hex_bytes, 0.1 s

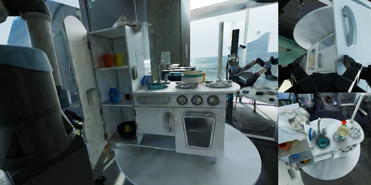R -314 283 616, 75 61 26, -33 0 94, 80. Camera 646, -2 24 97, 100 10 0

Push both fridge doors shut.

7E67E982C81C7E48130F2
